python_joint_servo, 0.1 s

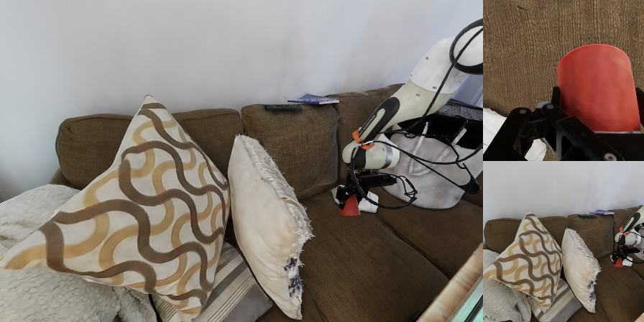R joints -10 55 -2 -114 14 158 -11, 479 -112 114, -17 9 -98, 25 97 5, 71. Camera 138 671 791, 69 -45 -56, -51 -86 6
arm.servo_j([-0.177, 0.964, -0.039, -1.988, 0.243, 2.758, -0.196])
arm.gripper.move(0.071)

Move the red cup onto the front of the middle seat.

arm.servo_j([-0.131, 1.002, -0.082, -1.853, 0.227, 2.422, -0.094])
arm.gripper.move(0.031)
